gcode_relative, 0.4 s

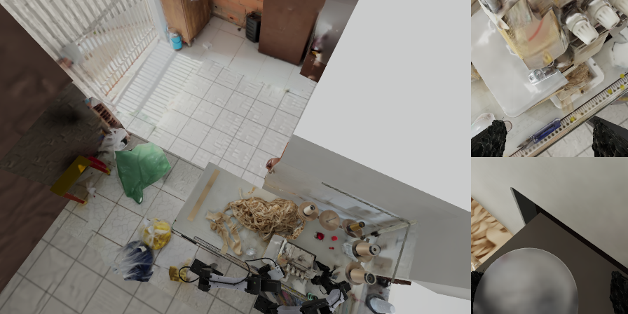R 342 -368 41, 48 67 -57, -77 2 -63, 86. L 196 -110 238, 45 -30 -84, -57 -82 -2, 59. Camera 200 122 1762, 32 16 -94, 46 -89 0

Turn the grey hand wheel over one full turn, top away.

T1 G91 G1 X-2.6 Y1.0 Z-0.3 A0.0 B-15.2 C0.0 S78.6
T2 G91 G1 X0.0 Y0.0 Z0.0 A0.0 B0.0 C0.0 S59.7
